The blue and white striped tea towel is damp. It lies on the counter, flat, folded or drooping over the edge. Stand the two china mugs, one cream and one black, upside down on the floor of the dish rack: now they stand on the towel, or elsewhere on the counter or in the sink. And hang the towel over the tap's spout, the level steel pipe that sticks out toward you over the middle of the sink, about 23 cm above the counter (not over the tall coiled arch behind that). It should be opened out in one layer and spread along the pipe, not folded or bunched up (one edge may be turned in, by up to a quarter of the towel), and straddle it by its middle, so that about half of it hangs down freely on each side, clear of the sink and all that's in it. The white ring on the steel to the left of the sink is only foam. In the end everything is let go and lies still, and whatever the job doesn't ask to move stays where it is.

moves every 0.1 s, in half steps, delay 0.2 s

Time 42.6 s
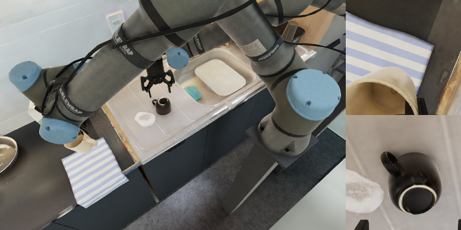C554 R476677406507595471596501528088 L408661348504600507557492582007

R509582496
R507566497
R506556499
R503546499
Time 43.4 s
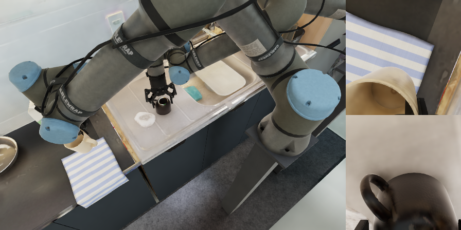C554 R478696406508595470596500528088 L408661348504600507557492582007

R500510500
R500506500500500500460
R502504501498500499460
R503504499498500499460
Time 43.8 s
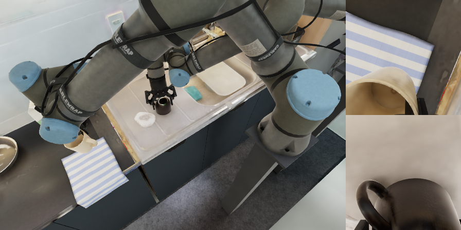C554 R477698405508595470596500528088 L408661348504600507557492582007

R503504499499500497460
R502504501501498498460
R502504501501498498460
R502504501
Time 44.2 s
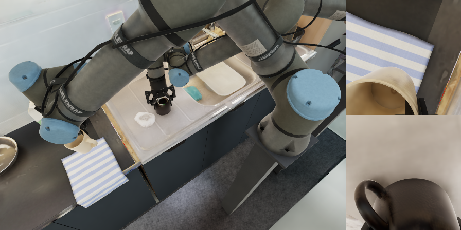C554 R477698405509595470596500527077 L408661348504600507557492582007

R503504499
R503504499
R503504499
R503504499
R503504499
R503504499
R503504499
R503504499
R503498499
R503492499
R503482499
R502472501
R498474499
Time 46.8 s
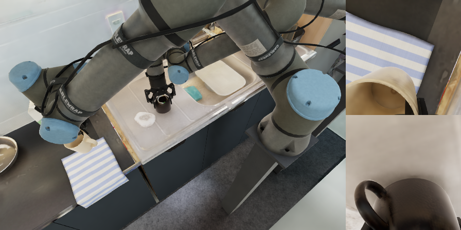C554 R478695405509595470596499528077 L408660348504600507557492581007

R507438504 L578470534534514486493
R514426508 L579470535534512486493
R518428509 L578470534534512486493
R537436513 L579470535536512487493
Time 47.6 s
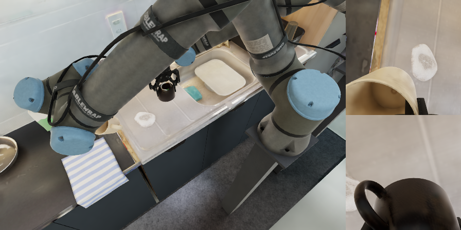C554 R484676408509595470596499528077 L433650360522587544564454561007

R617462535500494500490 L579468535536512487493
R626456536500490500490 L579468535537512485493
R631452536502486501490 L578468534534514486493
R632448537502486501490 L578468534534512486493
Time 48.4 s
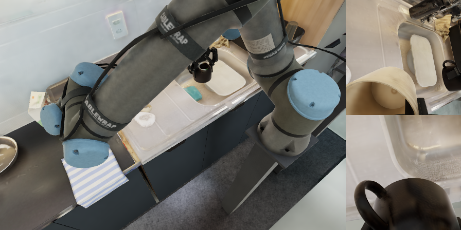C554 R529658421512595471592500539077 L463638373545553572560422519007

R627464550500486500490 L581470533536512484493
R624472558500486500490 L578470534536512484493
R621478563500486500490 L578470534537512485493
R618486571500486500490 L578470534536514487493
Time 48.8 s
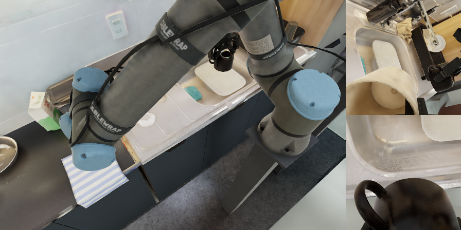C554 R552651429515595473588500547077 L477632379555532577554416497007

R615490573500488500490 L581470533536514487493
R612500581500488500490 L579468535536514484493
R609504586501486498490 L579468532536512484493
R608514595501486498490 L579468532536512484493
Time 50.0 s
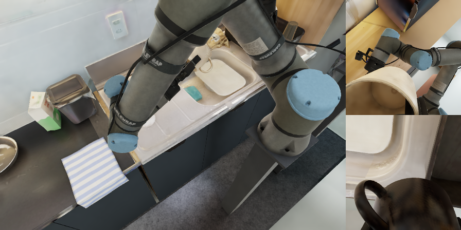C554 R608653476520595477574501567077 L517615396573469562526429434007

R575528580500492500490
R557528564
R551528558
R531520533
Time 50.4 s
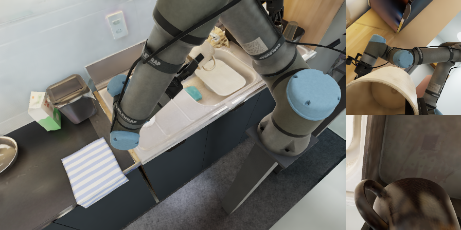C554 R625659494522595479569500572077 L520614397573465559524432431007

R515510514
hold
hold
hold
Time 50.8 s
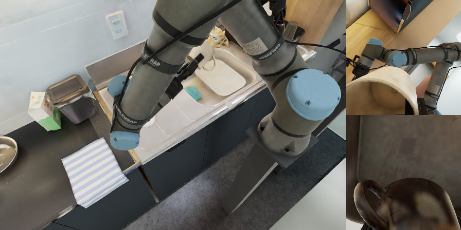C554 R630661500522595479569500572077 L520614397573465559523432431007

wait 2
R501538498
R500572500
R500598500
R500596500
R501588498
R501580498
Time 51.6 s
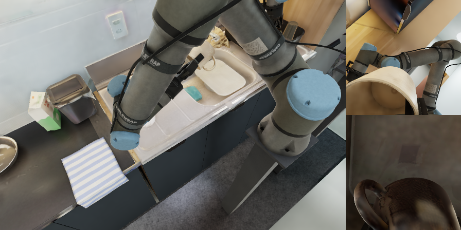C554 R630674500522595479569500572077 L520614397573465559523432431007

R500558500
R500544500
R499520502500502500514
R499508502500502500511
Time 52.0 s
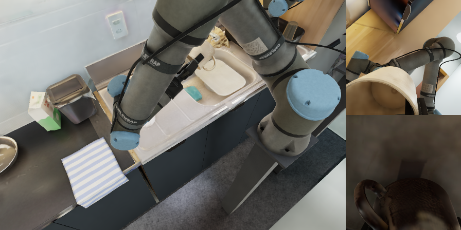C554 R631687500523595479569500573077 L520614397573465559523432431007

R499498502500502500511
R500498500500500500510
hold
hold
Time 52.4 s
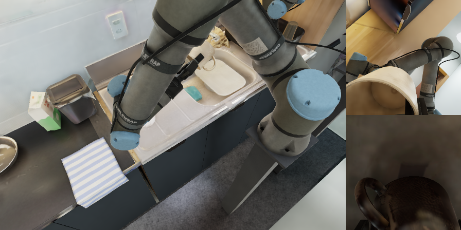C554 R631689500523595478569500572088 L520614397573465559523432431007

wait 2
R499468502
R499436502
R499412502
R500412500
R500396500
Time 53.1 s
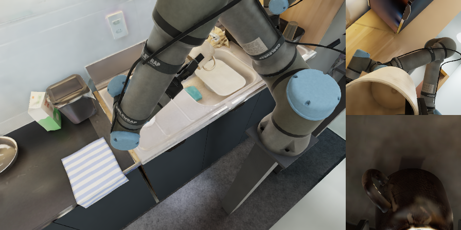C554 R630682500523595478569500572088 L520614397573465559523432431007

R498378499
R485372482499504509500
R472376466498508515500
R452384437496512526500
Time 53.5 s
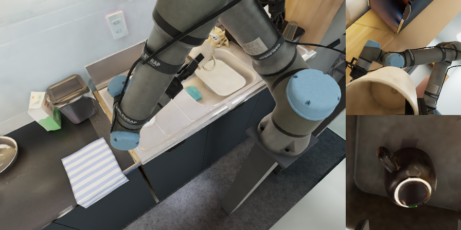C554 R630662499522595478569500572088 L520614397573465559523432431007

R441390421494516532500
R431394406493518538500
R428394404492520540500
R424396402493518538500
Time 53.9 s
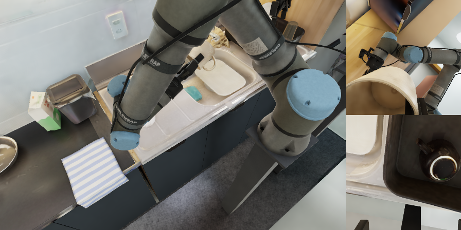C554 R622641488504597475574514566088 L520614397573465559523432431007

R424398402493518538500
R419406403492516540500
R416414404490516539500
R404432403486512538500
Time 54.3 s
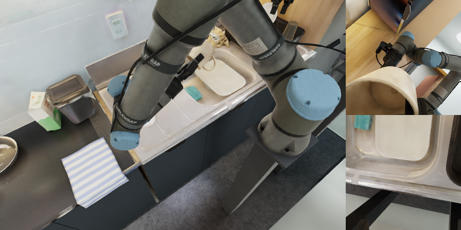C554 R608622471478593472575535556088 L520614397573465559523432431007

R397442404483510534500
R386462406481506535500
R381474408479506534500
R374488408476502535500
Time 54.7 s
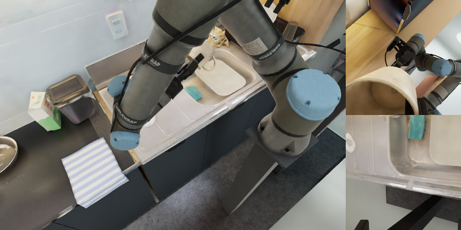C554 R593611456456584468569554548088 L520614397573465559523432431007

R370494406477502533500
R369498407476500532500
R369498407476500532500
R375500413477498530500
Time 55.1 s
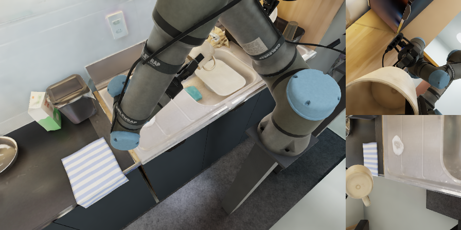C554 R570606439438567458555574538088 L520614397573465559523432431007

R380502416480500528500
R401514432487500518500
R415524443492500509500
R432534454
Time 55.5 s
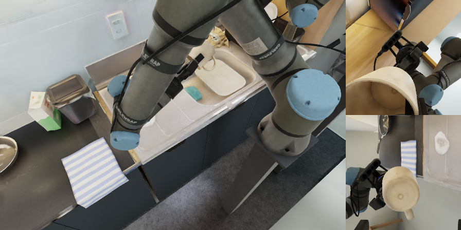C554 R545606422426545450537589525088 L520614397573465559523432431007

R436536456
R462524474
R481512488
hold
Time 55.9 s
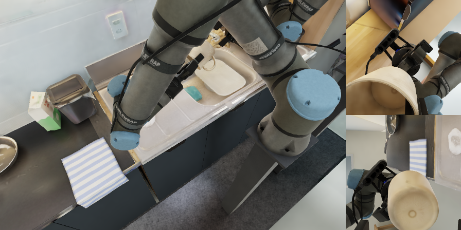C554 R533610414425542449535591523088 L520614397573465559523432431007

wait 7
R490508489
R479516477
R471522470
R471520470
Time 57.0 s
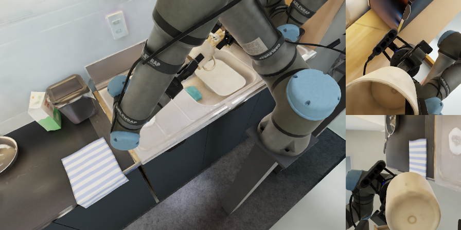C554 R530612412425542449535591523088 L520614397573465559523432431007

R462524467
R450528462
R457524471
R474516481
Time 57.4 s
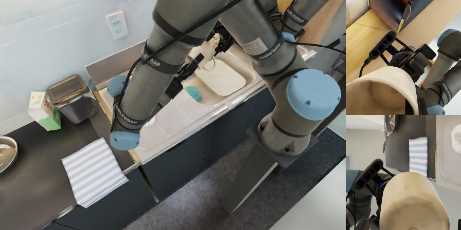C554 R525616407425542449535591523088 L520614397573465559523432431007

R490506494
R495502497
R500500500500502500485
R500502500500502500485
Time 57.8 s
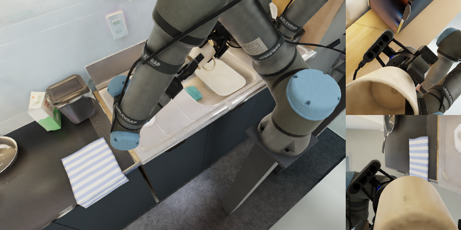C554 R519619403425542449535591523088 L520614397573465559523432431007

R501500498500500500460 L500500500500500500529
R500500500500500500460 L500500500500500500529
R500500500500500500460 L471514475500500500529
R499498502502500501460 L442528453498500499518
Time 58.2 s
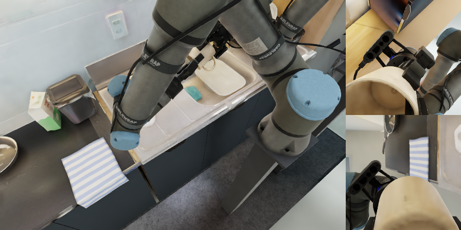C554 R519619402425542449535591523072 L520614397573465559523432431013

R547496538508500486460 L414536442488492497506
R594492577517502473490 L413534451479486496500
R629484608520504463490 L405532463463476491500
R627486607522504464490 L403530471454470490500
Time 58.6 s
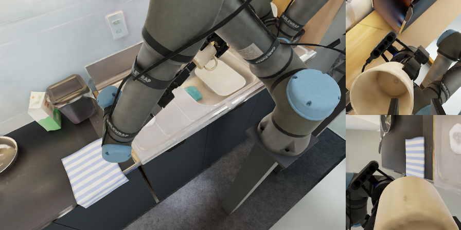C554 R523620406427547450540588526072 L510618390571467562524429434036

R628486609522504464490 L400528476446466488500
R628486609522504464490 L400526476445464490500
R628486609522504464490 L400528476445464487500
R629488608522502464490 L398526475446464488500
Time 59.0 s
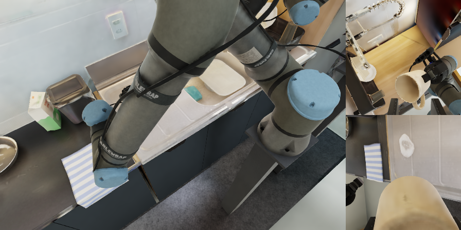C554 R547617426440569460560572535072 L492624385556483581529412462036

R628490609521502466490 L398526475446466488500
R625492610519504465490 L399526473446464488500
R617504612519504469490 L401526474445464487500
R614514613518504471490 L400526471445464487500
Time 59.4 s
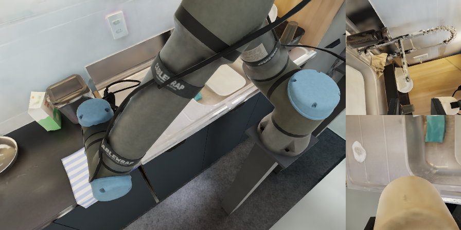C554 R567616443455584470573554542072 L476628381539506592527404495036

R607532616515504476490 L399526473445466487500
R602540617514504478490 L400526471446464488500
R592556621512504481490 L401526474446464488500
R590564621512504481490 L402526472446464488500
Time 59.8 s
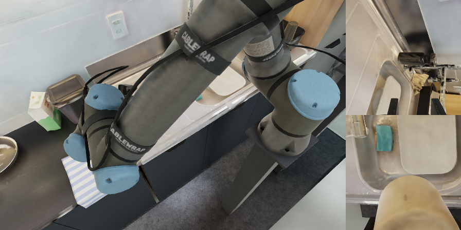C554 R590619466473594481583533545072 L456634375518540590513409538036

R587572622509504485490 L402526472446466488500
R587574622509504485490 L401524470446466488500
R584574623509504485490 L401524470446466488500
R584574623509504485490 L400526471445464487500
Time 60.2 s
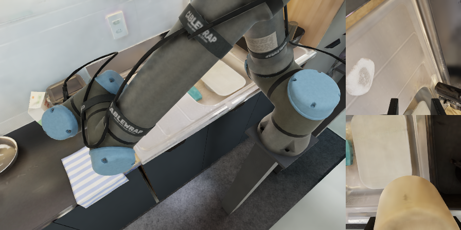C554 R607631487483598488587520544072 L438640370504568574495427568036

R586574624509504485490 L400528471445464487500
R587576622509504485490 L401526470445464487500
R587574622511504486490 L402526468446466488500
R584574620511504486490 L403526471446466488500
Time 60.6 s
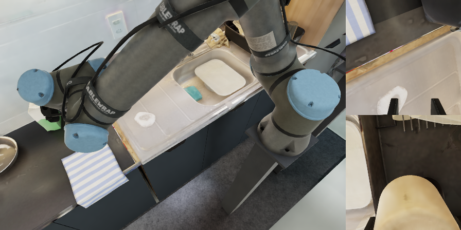C554 R622645509493600494590509543072 L420644365497589546473455585036

R553546578506502490490 L403526471446466488500
R523520535 L403526471446464488500
L437516480465476492500
L470510491482488496500
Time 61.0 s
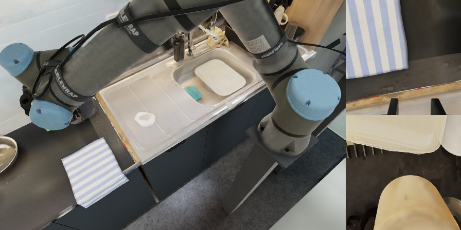C554 R635656527500600500591500541072 L403649359498599513451488587036

hold
hold
hold
hold
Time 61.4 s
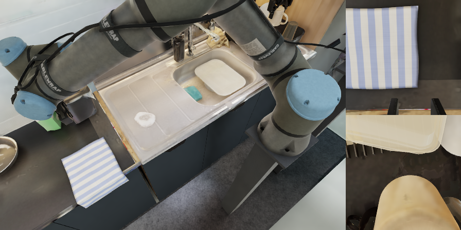C554 R635656527501600500591500541072 L397651357500600500445500583036

R500536500 L489546495
R500570500 L479592489
R501600498 L471626482
R502598497 L472626480
R502592497 L474626481
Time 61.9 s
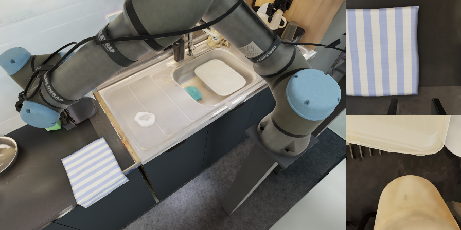C554 R635663528501600500591500541072 L395661356501600500444500583036

R501584498 L473626483
R501564498 L476614485
R501546498 L481604488
R501520498500500500517 L490582494
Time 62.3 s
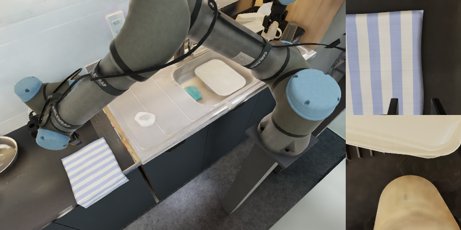C554 R635679527501600500591500541072 L390684353501600500444500583036

R501510498500500500517 L496568495
R500500500500500500517 L499544497
R501500498500500500513 L499532497
L498514499502502501464
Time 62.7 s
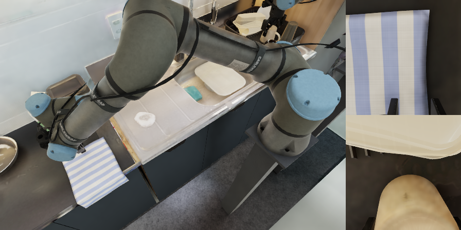C554 R635683527501600500591500541081 L388698352501600500444500583036

L498506499502502501464
L500502500500500500464
L502504497498498499480
L502502497498500499492
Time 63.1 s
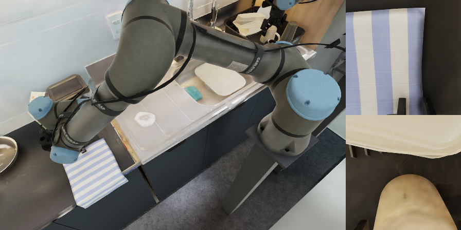C554 R635683527501600500591500541088 L388701352500600501445499584015

L501502498500500500492
L500500500500500500492
hold
hold
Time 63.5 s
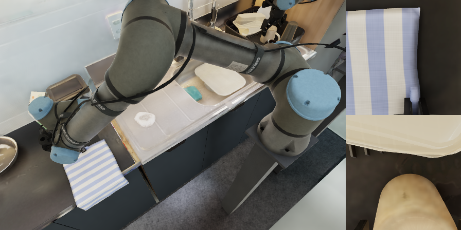C554 R635683527501600500591500541088 L388701352500600500445500584009

hold
R500460500 L497480505
R500420500 L494460510
R500390500 L488430516
R500392500 L483412520
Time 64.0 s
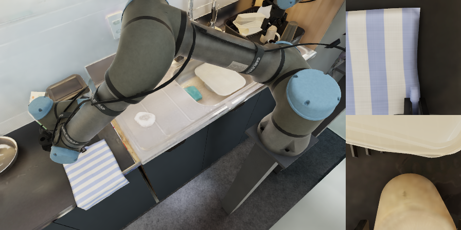C554 R635679527501600500591500541088 L388700352501600500445500583009

R501396491503498502500 L481402523
R504400482505494503500 L481400523
R511412460510486506500 L481402523
R514416447512482507500 L481402523
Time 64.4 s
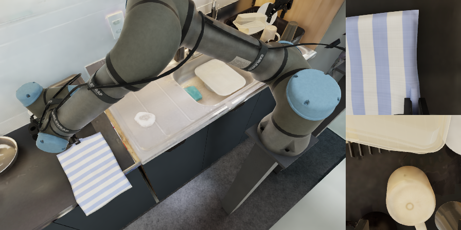C554 R635662527500600500591500541088 L386688355501600500445500583009

R518422433515478509500 L485416521
R520424430515476509500 L487428518
R514454455510484506500 L494458510
R505480480505492503500 L494478506
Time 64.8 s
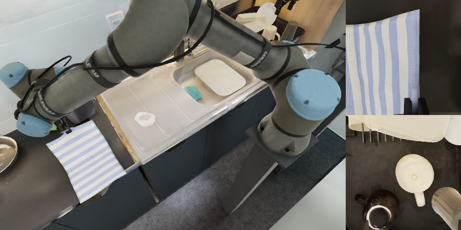C554 R638645516495600508586500552088 L383670359501600500445500583009

L499494502
L499496502
L499496502
L499496502
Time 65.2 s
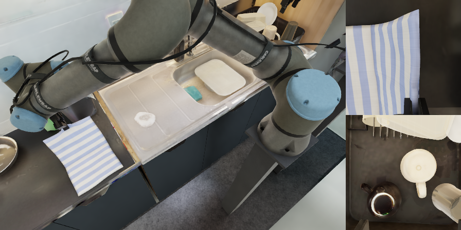C554 R639640512492599511583500556088 L383667360501600500445500583009

L499496502
hold
hold
hold
hold
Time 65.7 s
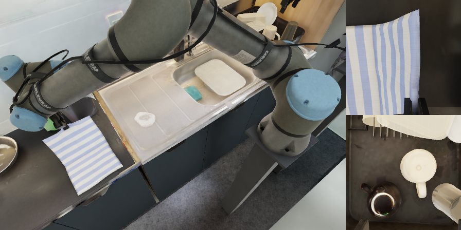C554 R639640512492599511583500556088 L382666360500600500445500583009

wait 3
R505488480509486515500 L514500508500514500492
R509476459520474529500 L528500515500530500492
R514466443528462543500 L548498525500548500492
R511466444528462543500 L554498526500554500492
R514466443528462543500 L564496530500560500492
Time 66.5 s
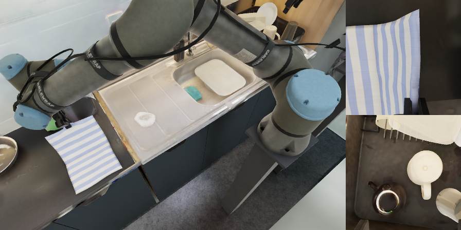C554 R640638508480596517576505565088 L386666362500600500455500589009

R514464443528464543500 L565496528500562500492
R515464441529462544500 L571494530499564502492
R515466441529462544500 L573496531499564502492
R513468440529462541500 L579494532500566500492
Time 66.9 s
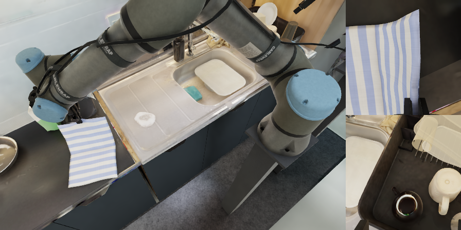C554 R642632497450583524556510582088 L397666367500600501490500600009

R515466441527462540500 L581494533500566500492
R515466441528462543500 L590492537497566501492
R516466439528462543500 L597492541496566502492
R510480461518476528500 L605490546492562505492
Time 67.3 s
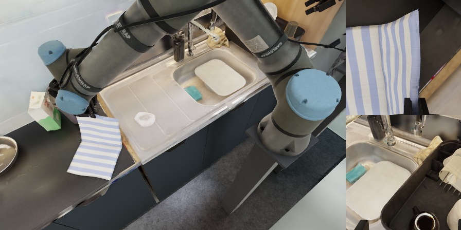C554 R645626487424562522532506595088 L411665373500600500531500595009

R504490482507490511500 L608490550491558506492
L612488555490548508492
L612490558490544508492
L611488564489534510492
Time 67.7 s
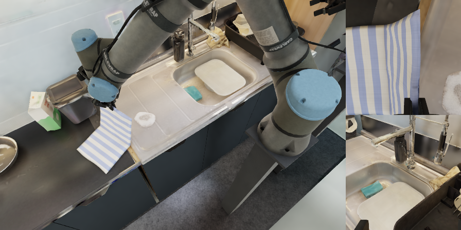C554 R647622480413547516519500598088 L430663382496600496564505577009

L611490568489528510492
L606490572491518511492
L605492574493514512492
L602492579493510512492
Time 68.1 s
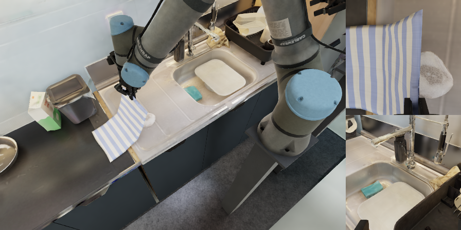C554 R647622480413547516519500598088 L451661394489599492578514561009

L601492581491506511492
L588494578492502509492
L578496572495502509492
L559498557497500505492
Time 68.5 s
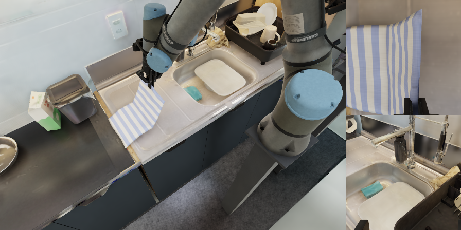C554 R647622480413547516519500598088 L469659408482598488580522555009

L549498547
L534498533
L527498528
L514498516
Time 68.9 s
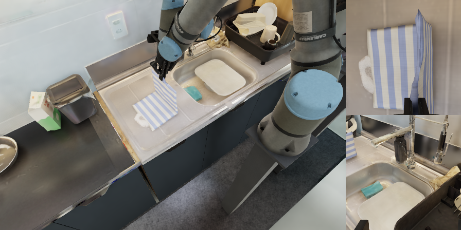C554 R647622480413547516519500598088 L479659418479597486580526555009

L505500508
L500500500
hold
hold
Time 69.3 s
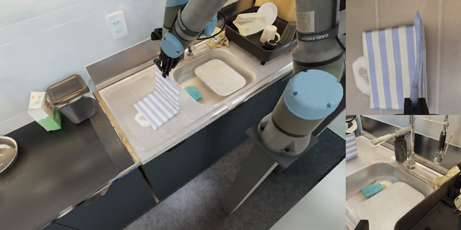C554 R647622480413547516519500598088 L483659421479597486580526555009

L513470525498500503492
L528438550497500505492
L540412572496500507492
L540412572496500507492
